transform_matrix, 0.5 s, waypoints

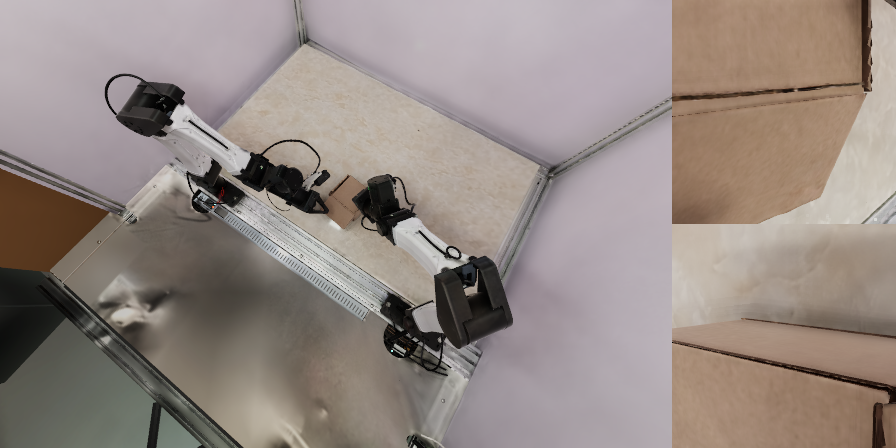R 226 -57 73, 31 58 -75, -8 -77 -63, 0. L 124 16 79, 25 -74 -62, -10 -66 75, 0. Camera -81 -171 819, 24 17 -96, 57 -82 0
right matrix: 0.946 -0.084 0.314 0.226 -0.260 -0.774 0.578 -0.057 0.194 -0.628 -0.754 0.073; gripper: 0.000
left matrix: 0.963 -0.097 0.253 0.124 0.128 -0.659 -0.741 0.016 0.238 0.746 -0.622 0.079; gripper: 0.000

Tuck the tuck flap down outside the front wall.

right matrix: 0.952 -0.091 0.291 0.222 -0.249 -0.784 0.569 -0.059 0.176 -0.614 -0.769 0.068
left matrix: 0.954 -0.074 0.290 0.126 0.156 -0.704 -0.692 0.013 0.255 0.706 -0.661 0.065
